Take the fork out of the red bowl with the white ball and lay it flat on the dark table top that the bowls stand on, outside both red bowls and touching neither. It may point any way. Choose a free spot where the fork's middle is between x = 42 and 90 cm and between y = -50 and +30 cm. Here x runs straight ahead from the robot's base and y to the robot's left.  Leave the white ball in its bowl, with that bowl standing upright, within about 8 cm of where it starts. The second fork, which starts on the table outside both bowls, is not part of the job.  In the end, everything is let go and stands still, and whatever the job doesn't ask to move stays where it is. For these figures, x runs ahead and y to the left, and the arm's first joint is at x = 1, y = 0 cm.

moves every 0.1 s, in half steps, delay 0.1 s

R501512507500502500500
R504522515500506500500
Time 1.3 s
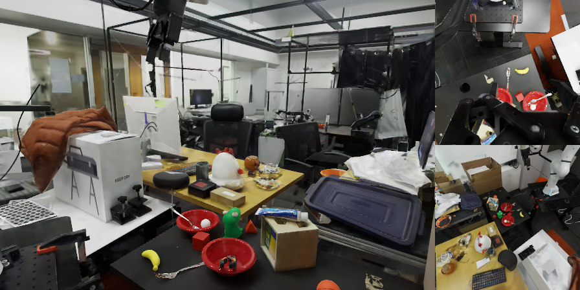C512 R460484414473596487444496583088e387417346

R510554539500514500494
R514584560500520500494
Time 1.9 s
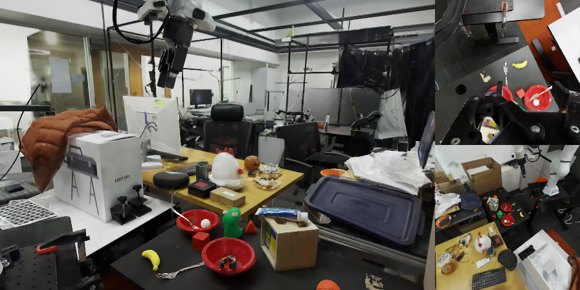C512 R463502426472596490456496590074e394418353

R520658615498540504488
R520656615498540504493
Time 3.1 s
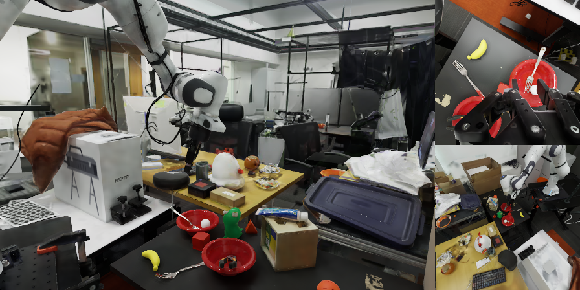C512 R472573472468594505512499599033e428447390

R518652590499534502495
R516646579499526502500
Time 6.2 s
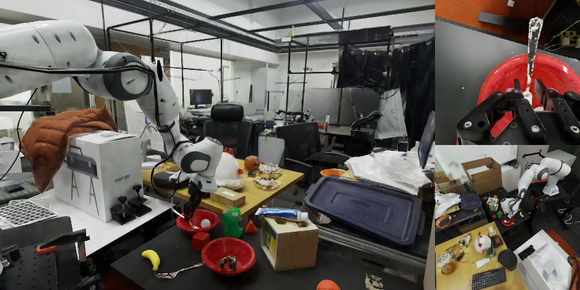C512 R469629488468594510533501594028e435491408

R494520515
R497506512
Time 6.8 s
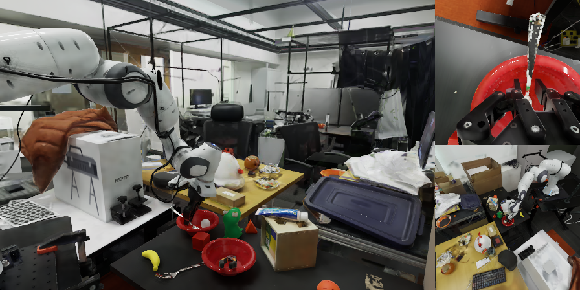C512 R468633489469594510533501594028e434495408

R494502504501500503491
R494502504501500503491
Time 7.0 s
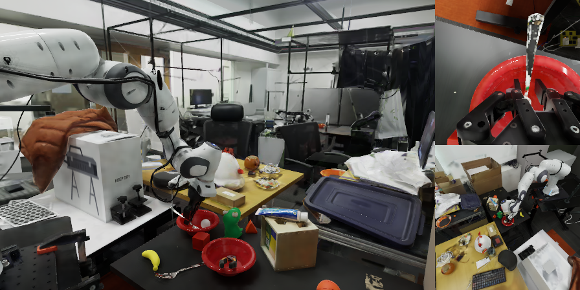C512 R468633490469594511533500594027e434495408

R496502500501500503474
R498502499501500503481
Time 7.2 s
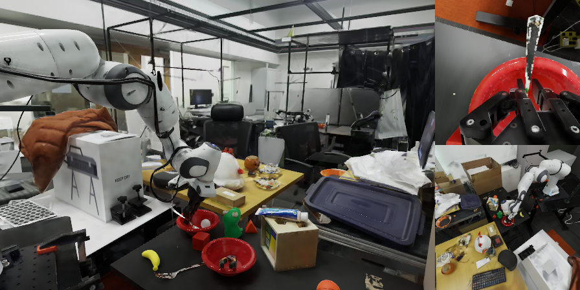C512 R468633490468594511533500594017e434496409

R500500500501500503484
R501500498500500500492
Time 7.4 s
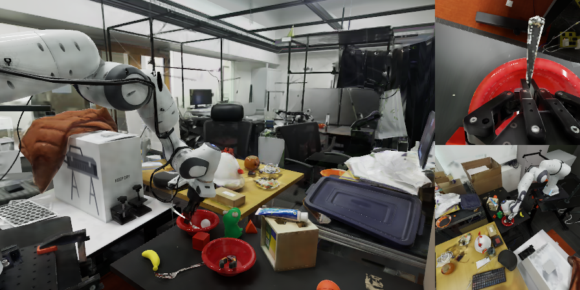C512 R468634490468594511533500594008e434496409

R501500498500500500492
R499500497500500500492
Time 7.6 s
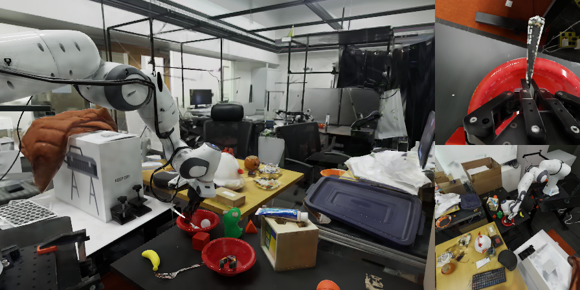C512 R468633490468594511533500594008e435496408

hold
R498486495
R498474490
R495450487
R493426482497500497492
R491388475492500483492
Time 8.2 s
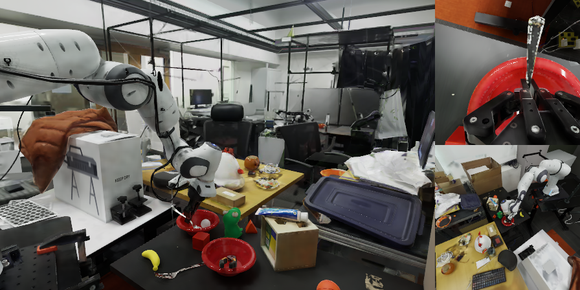C512 R468632491468594512534500594008e435495408

R489360469488500471492
R480364435480504459492
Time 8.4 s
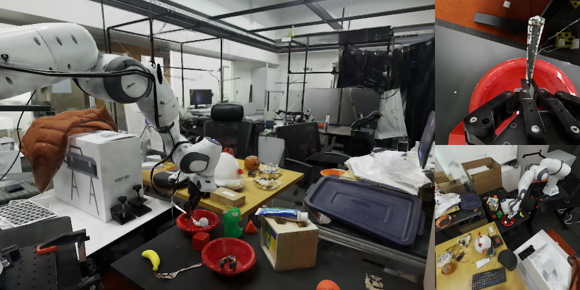C512 R469626492470595512534498594008e434489408

R469378400475506450492
R458416349471514446492
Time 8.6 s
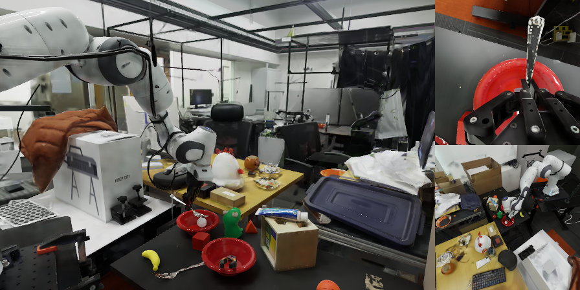C512 R469618491478597510535498594008e429479409

R451448314470522444492
R451490299468528443492
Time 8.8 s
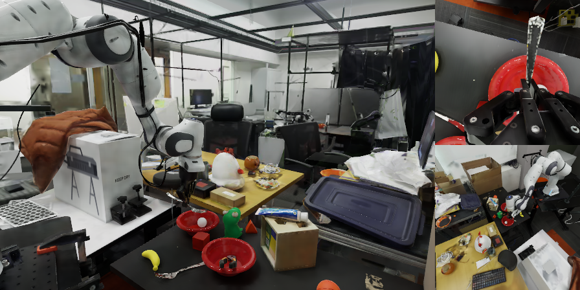C512 R466613484491600504538500593008e421470411

R452520301470530442492
R462554340479522456492
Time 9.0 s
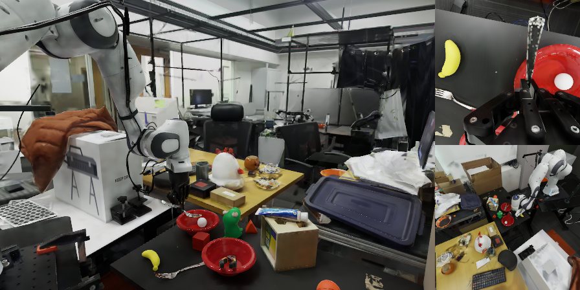C512 R463614471504600496545502589008e411464413

R472578382489512469492
R493590425496506483492
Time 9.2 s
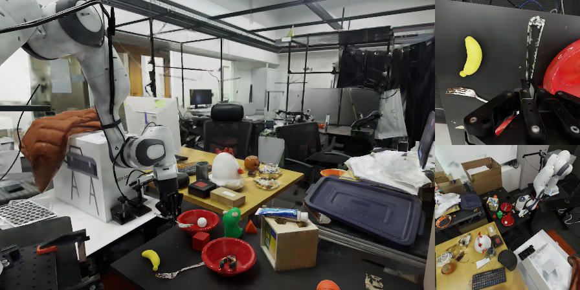C512 R458620459514598489550503586008e402464416

R513596453500502489492
R520580478501500492492
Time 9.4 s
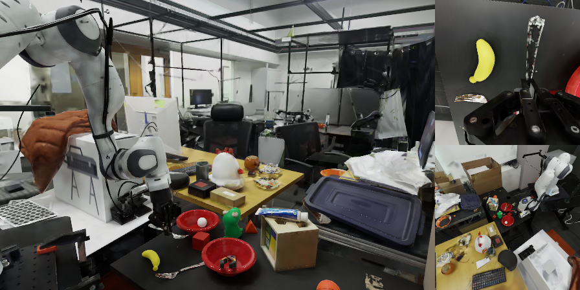C512 R456627453517598487551502586008e400469418

R516564498
R512546514
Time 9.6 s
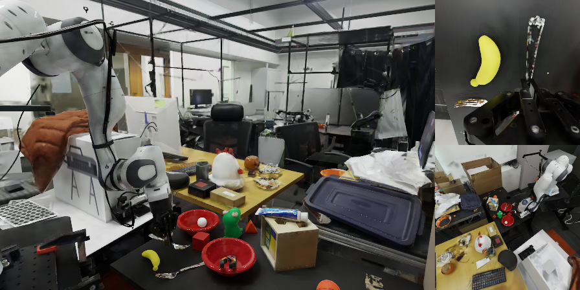C512 R457634449519597486551502586008e401474420

R508532517
R508522517
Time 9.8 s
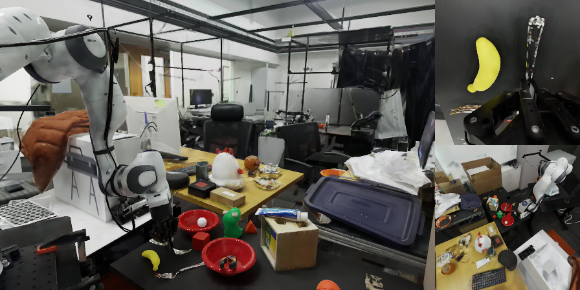C512 R457638449519597486551502586008e401478421

R507516514
R508508512
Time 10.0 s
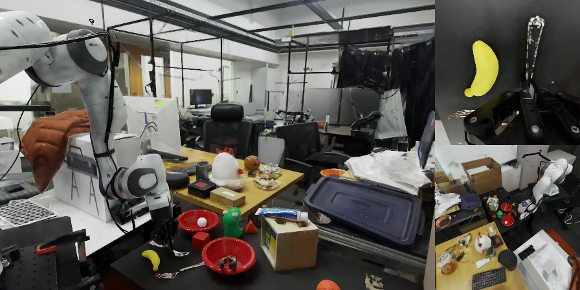C512 R457640450519597486551502586008e402480422

R508502512
R506500511
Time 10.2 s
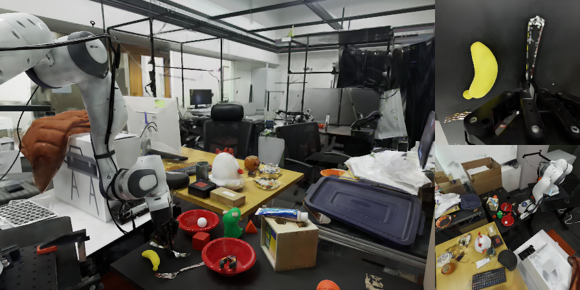C512 R457641450519597486551502586008e402481422

R507500509
R505500509
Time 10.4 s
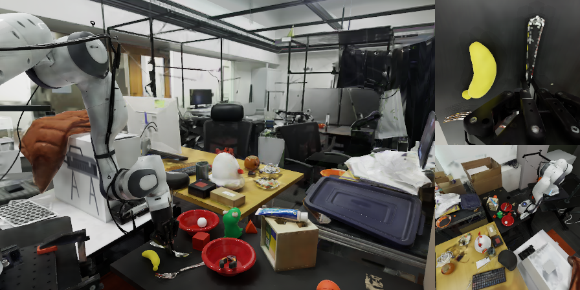C512 R458641450519597487551502586008e402481422

R505500509
R504500506
R503500503
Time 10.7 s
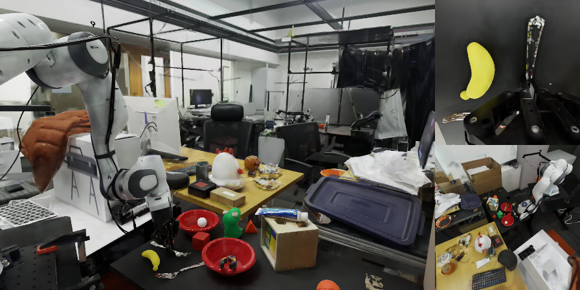C512 R458641451520597487551501586008e402481422

hold
hold
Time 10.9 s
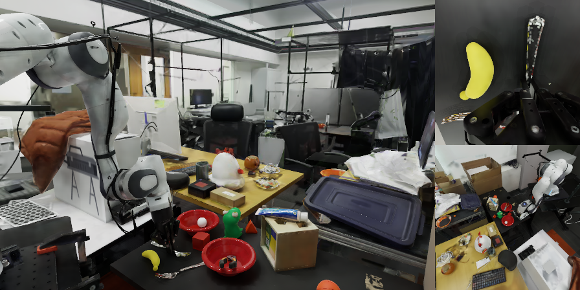C512 R458641451520597488551501586008e402481422

hold
hold
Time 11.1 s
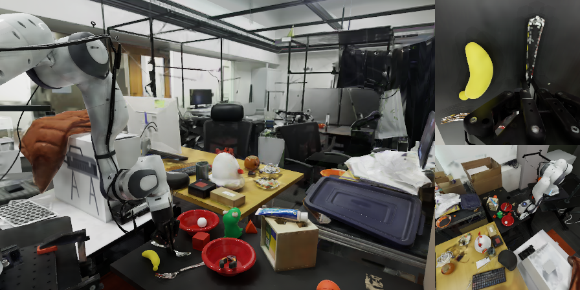C512 R458641451520597488551500586008e402481422

hold
R500498500500500500527
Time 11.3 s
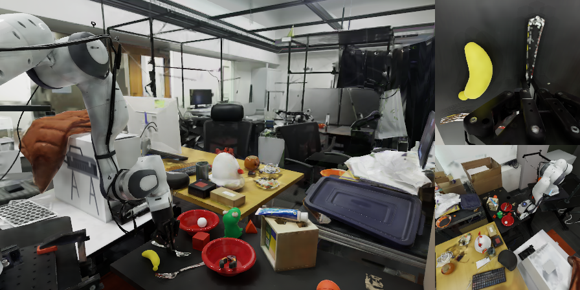C512 R458641451520597488551500586008e402481422

R500498500500500500527
R500496500500500500540
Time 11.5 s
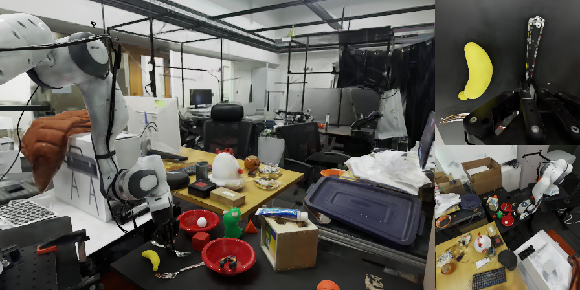C512 R458641451520597488551500586013e402481422

R500494500500500500530
R500484500500500500534
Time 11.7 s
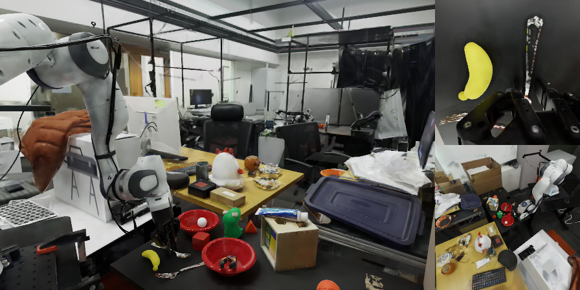C512 R458641451520597488552500586032e402481422

R500474500500500500524
R500440500500500500539
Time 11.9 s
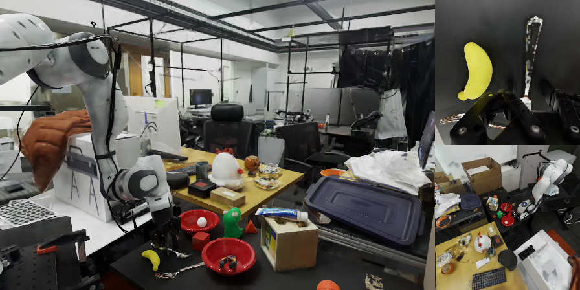C512 R458641452520597488551500586052e402481422

R499404497499500502529
R498376495497500501526
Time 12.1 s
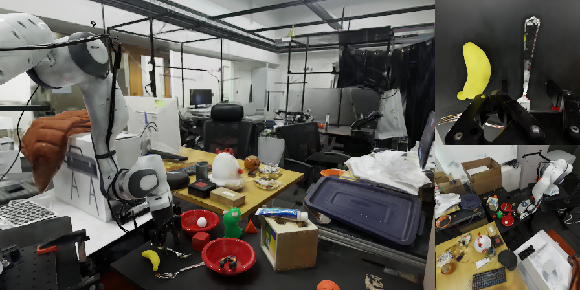C512 R459639453520597489552499586064e402480421

R493358486497500503520
R486362477492498503511
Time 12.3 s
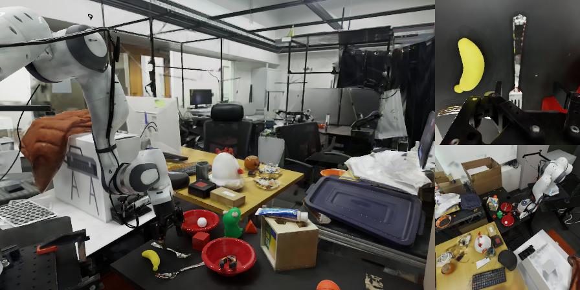C512 R460633455521597491553496585082e402475420

R480372470492496503500
R477394466490496504500
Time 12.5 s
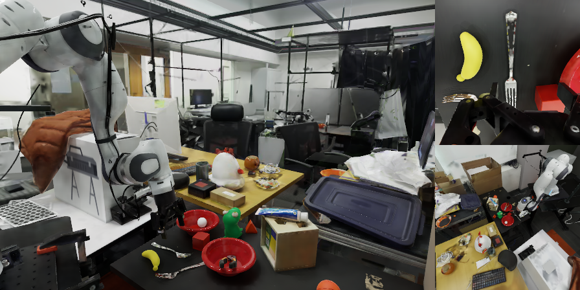C512 R461625456521597492553496585087e401469418

R478410465490496504500
R480432465490496504500
